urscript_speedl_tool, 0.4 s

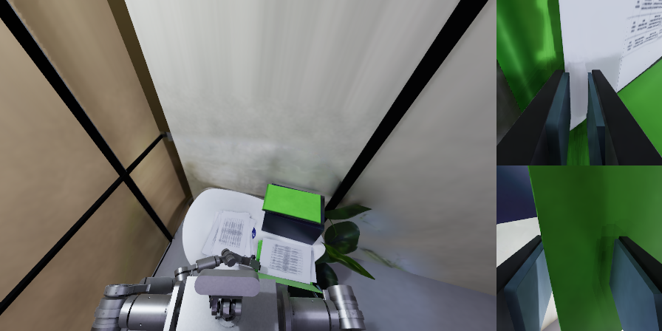R 414 1227 191, -54 -19 82, -84 18 -51, 32. L 100 1329 330, 70 71 -7, 66 -68 -33, 8. Camera 1362, 2 74 67, 100 -3 0

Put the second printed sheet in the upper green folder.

speedl(in_tool([0.000, 0.000, 0.000, 0.00, 0.00, 0.00]), a=5) # right
rq_move(154) # right
speedl(in_tool([0.001, 0.011, 0.007, -0.03, 0.03, 0.02]), a=5) # left
rq_move(255) # left
